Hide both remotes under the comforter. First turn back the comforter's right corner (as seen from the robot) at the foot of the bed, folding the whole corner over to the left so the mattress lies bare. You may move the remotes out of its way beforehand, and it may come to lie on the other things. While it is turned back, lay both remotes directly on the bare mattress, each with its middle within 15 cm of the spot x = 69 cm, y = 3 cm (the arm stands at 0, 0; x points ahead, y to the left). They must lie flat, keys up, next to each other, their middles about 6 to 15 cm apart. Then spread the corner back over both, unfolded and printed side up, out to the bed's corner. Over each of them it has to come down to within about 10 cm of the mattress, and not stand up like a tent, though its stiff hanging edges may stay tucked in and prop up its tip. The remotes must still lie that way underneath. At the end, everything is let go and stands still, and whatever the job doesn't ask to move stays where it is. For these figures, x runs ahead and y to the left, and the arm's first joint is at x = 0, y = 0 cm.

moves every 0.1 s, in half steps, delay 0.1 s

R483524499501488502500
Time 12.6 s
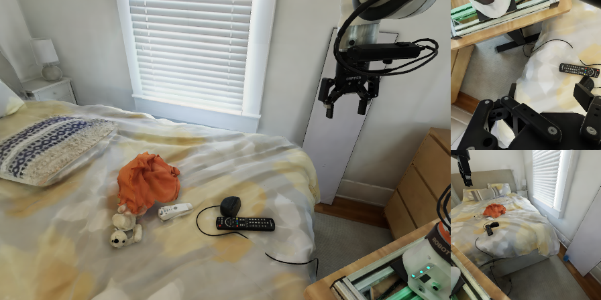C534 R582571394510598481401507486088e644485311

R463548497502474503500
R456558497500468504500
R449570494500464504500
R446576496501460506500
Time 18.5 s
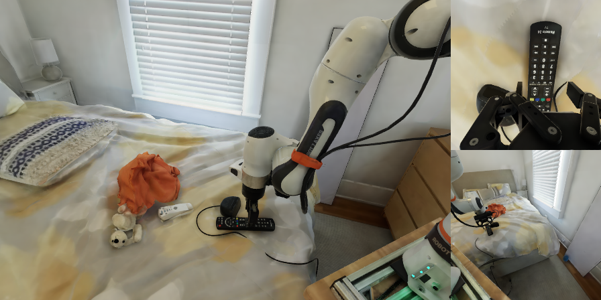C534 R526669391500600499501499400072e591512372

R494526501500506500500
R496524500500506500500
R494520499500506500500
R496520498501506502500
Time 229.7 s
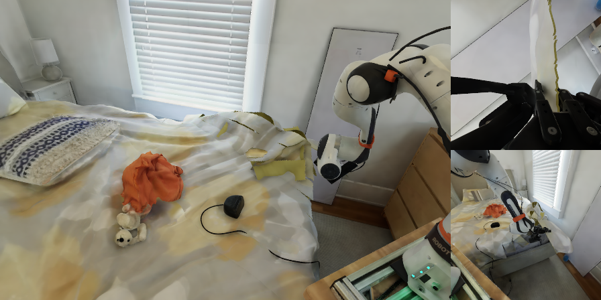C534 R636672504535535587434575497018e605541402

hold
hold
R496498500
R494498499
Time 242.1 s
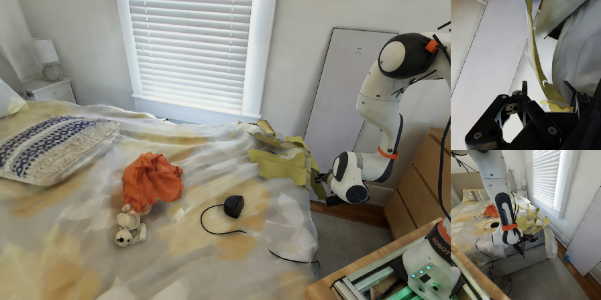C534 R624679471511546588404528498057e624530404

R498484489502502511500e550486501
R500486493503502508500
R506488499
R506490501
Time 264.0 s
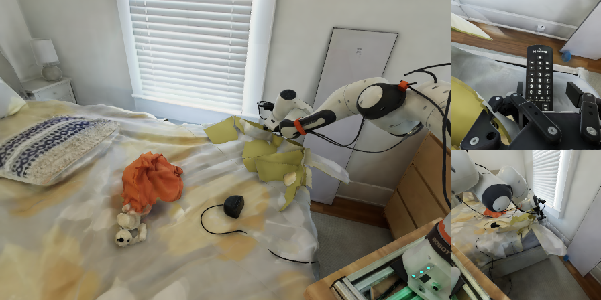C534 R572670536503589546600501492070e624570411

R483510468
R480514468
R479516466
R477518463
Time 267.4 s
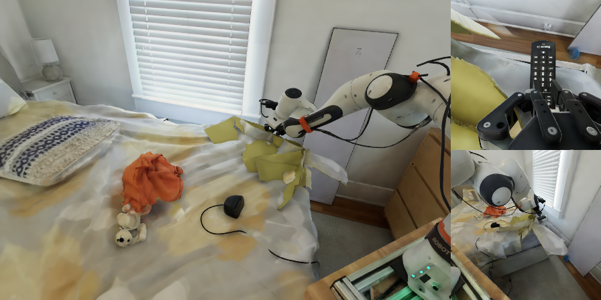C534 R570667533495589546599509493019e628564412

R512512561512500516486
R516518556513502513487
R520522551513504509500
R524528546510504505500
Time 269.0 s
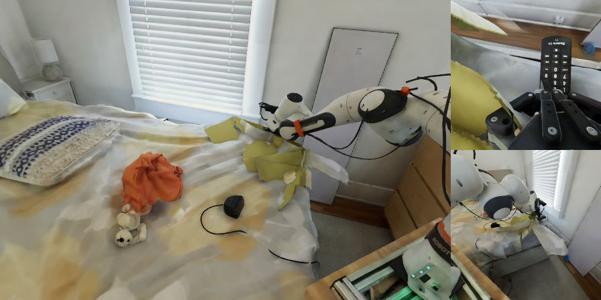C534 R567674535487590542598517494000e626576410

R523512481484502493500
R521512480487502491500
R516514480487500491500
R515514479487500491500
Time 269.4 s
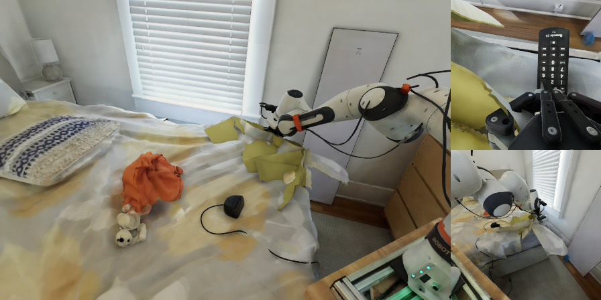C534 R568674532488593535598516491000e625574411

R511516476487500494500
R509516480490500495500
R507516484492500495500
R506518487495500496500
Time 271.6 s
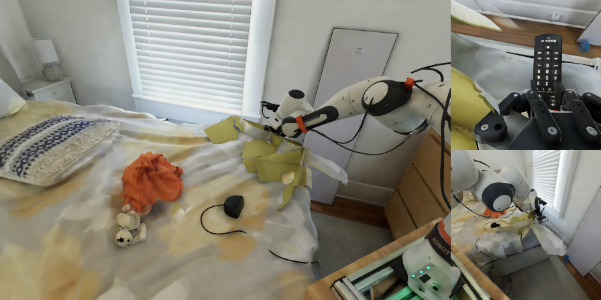C534 R570671533489590542599515493038e627569411

R516482549530506507519
R518494543524506504517
R519506538520506502508
R517516532514504500500
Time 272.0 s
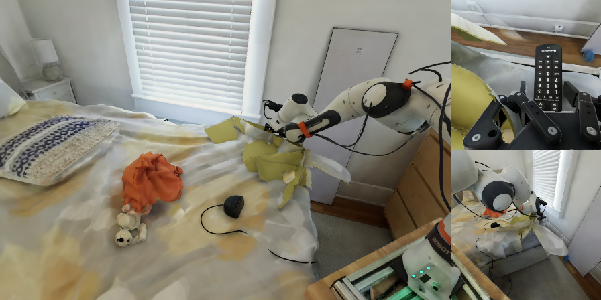C534 R570671536486586549598520494062e628569412

R515520531513504499500
R513520532513504499500
R512522530513504499500
R510524531513502499500
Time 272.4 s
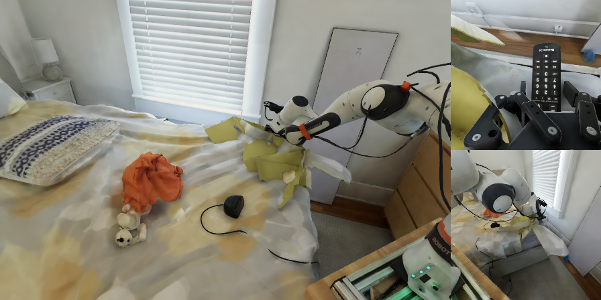C534 R570673536486585550598521493062e628571411

R509526530512502497500
R508524528512502497500
R507518526512500497500
R506514525512500497500
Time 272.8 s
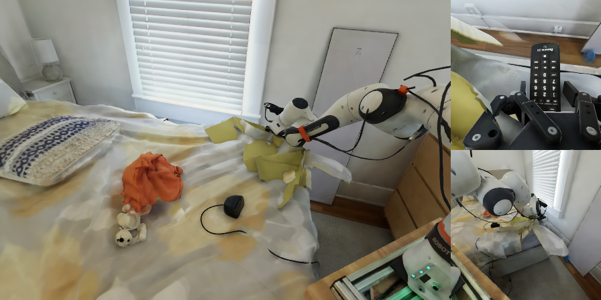C534 R571675537486585551597521492062e627574411

R505512523512500497500
R505510523512500497500
R505510523510500496500
R504510521510500496500
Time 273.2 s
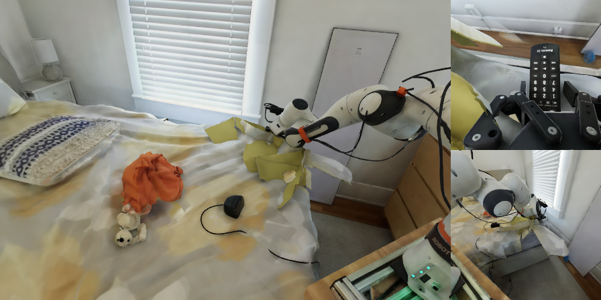C534 R571675538486584552597521492062e627575411

R504508518508500497500
R503506517508500497500
R503504517508500497500
R502502515508500497500
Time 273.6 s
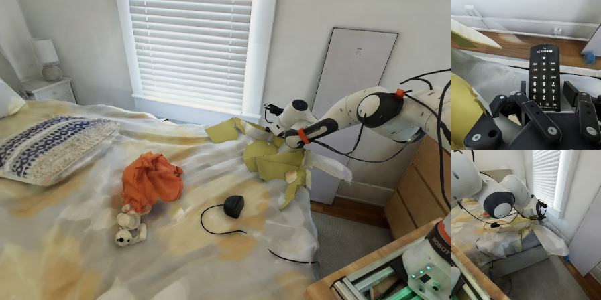C534 R571676538486584552597521492062e627576411

R501500513508500497500
R501500513506500499500
R501500513506500499500
R501500513
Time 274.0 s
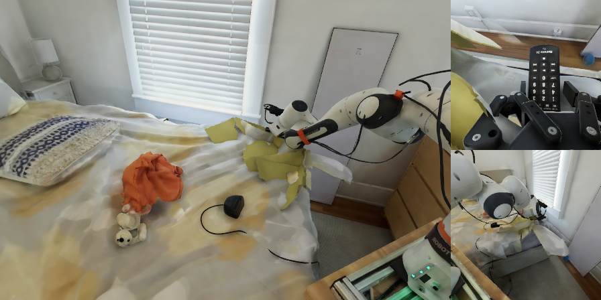C534 R572677538486584553598521493062e626577410

R500498512
R500498512
R500498512
R500498512
R500498512
R500498512
R500498512
R500500512505500497500
R503504512504500495500
R503504512504500495460
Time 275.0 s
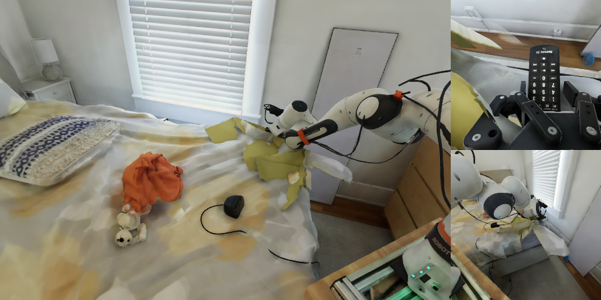C534 R572677539486584553598520493062e626578410

R502504511504500495460
R502502511504500495460
R506500513504500495460
R507500512504502495460
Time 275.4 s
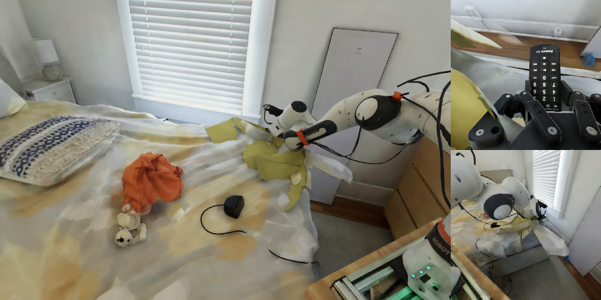C534 R571677539487584553598520493049e626578410

R507500512504502495460
R507500512
R507500512
R507500512
R507500512
R507500512
R507500512
R507500512
R507500512
R507500512
R507500512
R507500512
R507500512
R507500512
R507500512
R507500512
R507500512
R507500512
R506500501
R505500492
R503500486
R502500485
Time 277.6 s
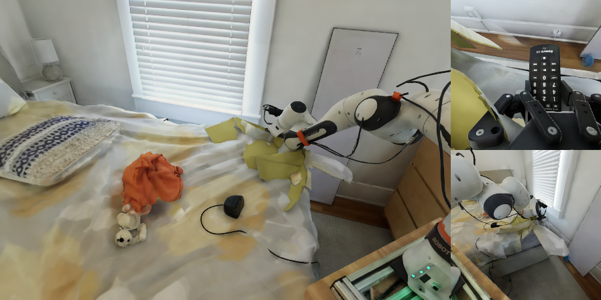C534 R571677539487583554598519493049e625578410

R501500478
R497500473
R497500469
R497502464
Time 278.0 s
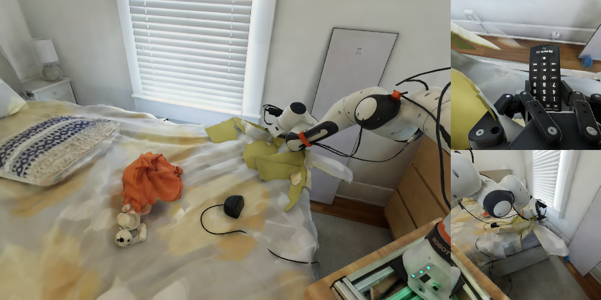C534 R571677538488582556598519492049e625576410

R496504463
R495506465
R494508468496496498490
R494510471496494498490
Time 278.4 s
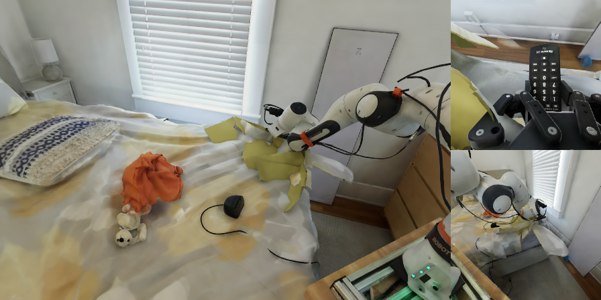C534 R571676537489582556598520491049e626573411

R495510473496494498490
R493510474496494498490
R493510474496494498490
R493510474497494499490
R494510475497494499490
R494510475497494499490
R494510475496496498490
R494510475496496498490
R494510475496496498490
R494510475496496498490
R494508475499496510490
R496504474500496523490
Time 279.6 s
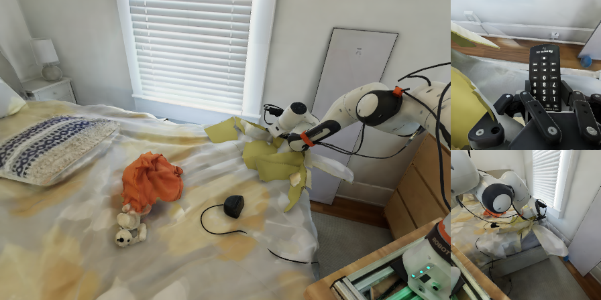C534 R571676537488582556598520491049e626573411

R496502474503496536490
R496498474503496543490
R494496480503496536490
R498496485505494527490
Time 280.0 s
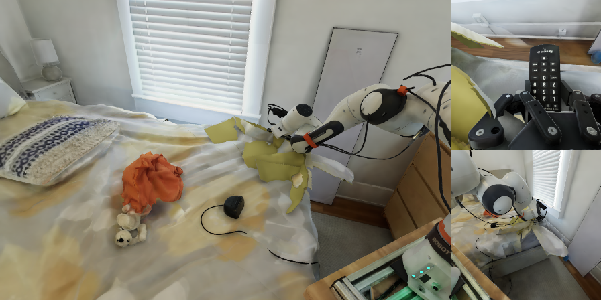C534 R571676535480581556595530490049e629573411

R501498490507494519490
R502498492508494516490
R505498492508496514490
R506500494508496514490
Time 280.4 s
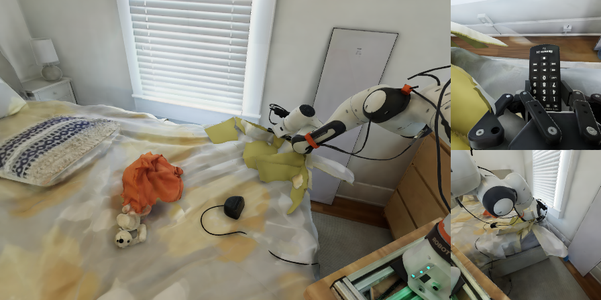C534 R570676534477580555593534490049e631573412

R506500494508496514490
R506500494508496514490
R506500494508496514490
R506500494508496514490
R506500494508496514490
R506500494508496514490
R506500494508496514490
R506498487508496514490
R504498481508496514490
R504498476508496514490
R503498470508496514490
R502496466508494514490
R499496461508492514490
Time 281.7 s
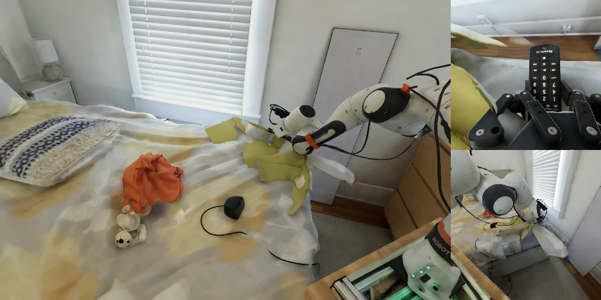C534 R571676534477580556593535488049e631572412

R497494462508490514490
R495494465510488513490
R493492469509486511490
R491492470511486510490
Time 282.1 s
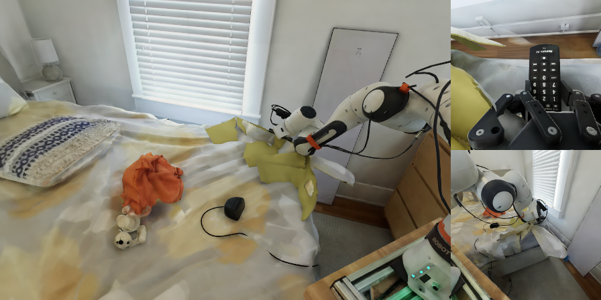C534 R572676532478580556592536486049e630570412

R492492472511484510490
R490492473511484510490
R490492473511484510490
R490492473511484510490
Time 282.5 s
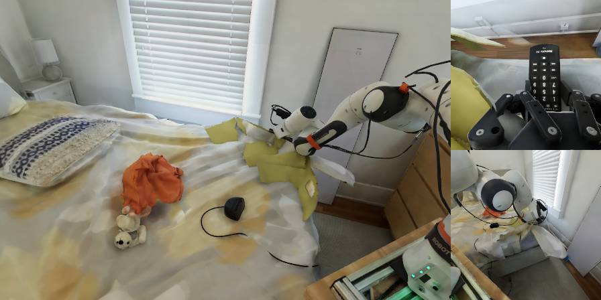C534 R572676532478580556592536486049e630570412

R490492473511484510490
R490492473511484510490
R490492473511484510490
R490492473511484510490
R490492473511484510490
R492494479507488507490
R493496485505492504490
R495500492501496502521
R496502498500500500521
R500502514505500492521
R496496531510500489513
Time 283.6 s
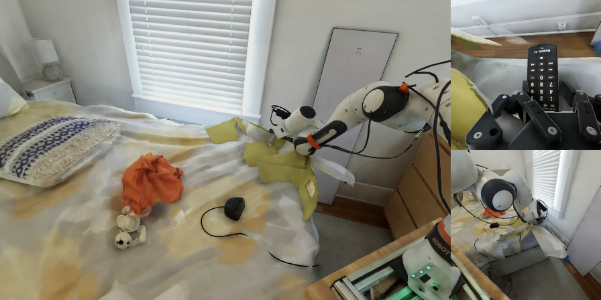C534 R573677532480581555593534484061e630570412

R493494530511500491500
R492492540515500490500
R494490546515500490500
R496490550517502489500
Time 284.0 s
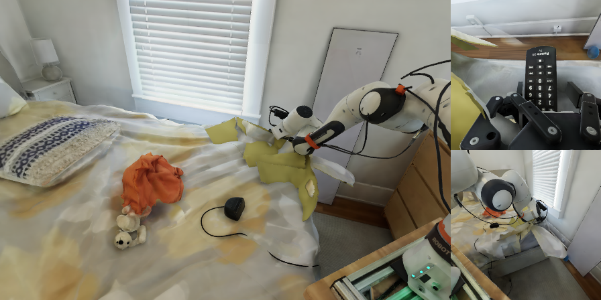C534 R574678534484581556595528485070e628571411

R494490544514502492500
R493488542514504492500
R493488542512504493500
R492488543514504492500
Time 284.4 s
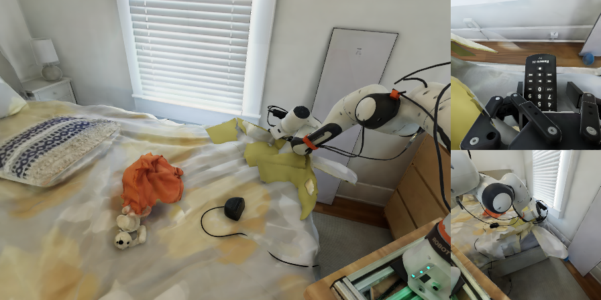C534 R574678537488580558596524486070e626574411

R493488545514504492500
R497490544514502492500
R499490536512502493500
R500492531510502496500
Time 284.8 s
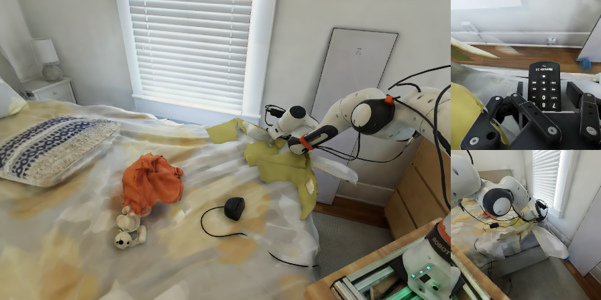C534 R573677540491579561597521486070e623578410

R500492523508504497500
R503492520506504499500
R502492518506504499500
R503492517506504499500
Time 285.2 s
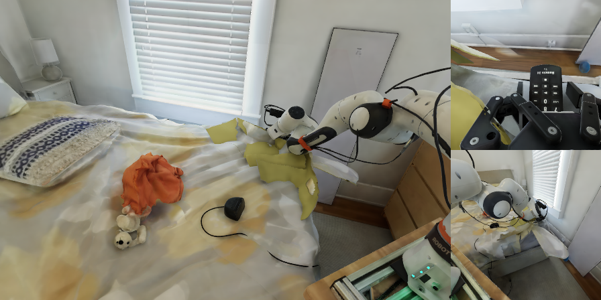C534 R573677541492578562597520487070e623581409

R503492517506504499500
R503492517506504499500
R503492517504504500500
R503492517506504501500
R503492517506504501500
R503492517506504501500
R503492517506504501500
R502492515504504500500
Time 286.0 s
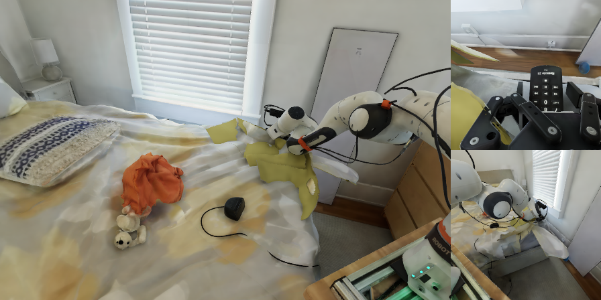C534 R573677542492578562597520487070e622581409

R501492513
R501492509
R500492507
R500494504
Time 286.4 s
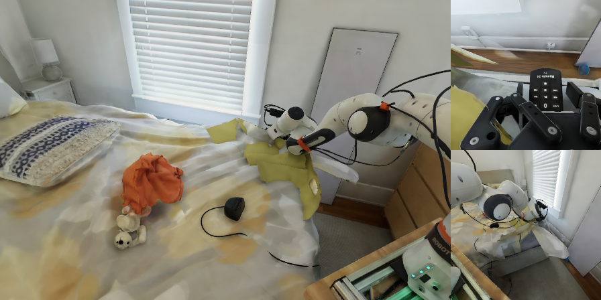C534 R573677543493577563597520486070e622583408

R500494504
R500494504
R500494504
R500494504
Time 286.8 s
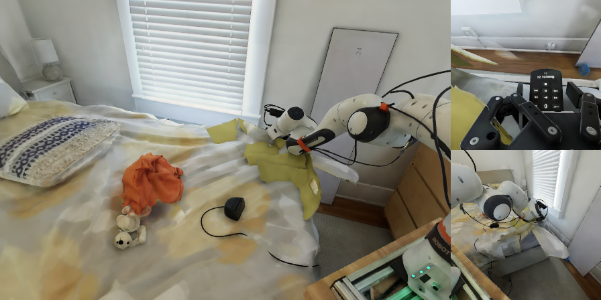C534 R573677543493577564597520486070e622583408

R500494504
R502494503
R501494502
R501494502
R501494502
R501494502501502502460
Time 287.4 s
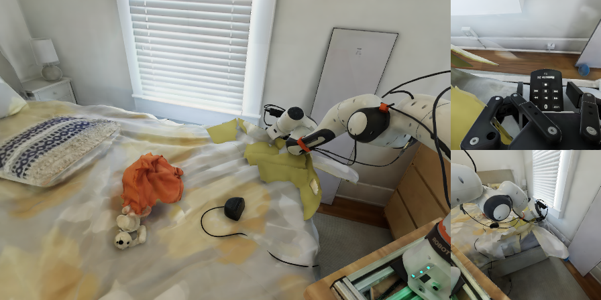C534 R573677543493577564597520486070e622584408

R501494502501502502460
R501494502501502502460
R504496502501502502460
R504496502500502500460
